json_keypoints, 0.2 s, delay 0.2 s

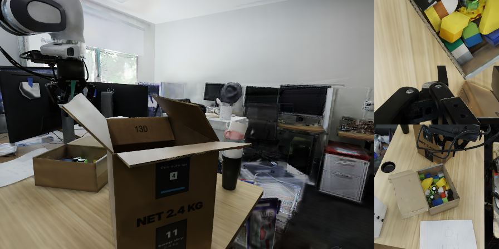R 435 71 273, 4 8 -100, 99 -10 3, 44. Camera 136 -593 382, 80 57 -20, 59 -81 5
{"arm": {"points": [430.1, 61.6, 393.0, 402.9, 73.8, 272.5, 466.6, 67.3, 274.5]}}

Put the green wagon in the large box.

{"arm": {"points": [452.7, 104.2, 327.8, 431.2, 116.1, 206.0, 495.2, 111.5, 211.3]}}
